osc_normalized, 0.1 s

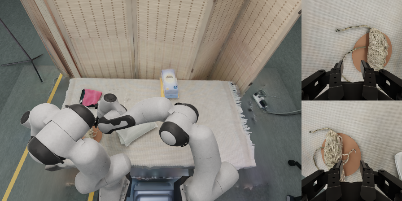R 320 402 102, -14 35 -93, 32 -87 -38, 36. L 245 585 98, 11 -28 -95, 32 -90 30, 36. Camera -110 48 1203, 52 2 -86, 8 -100 3

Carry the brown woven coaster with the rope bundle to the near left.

[0.001, -0.006, 0.001, -0.003, -0.001, 0.003, 0.17, 0.000, 0.000, 0.000, 0.000, -0.008, 0.002, 0.16]
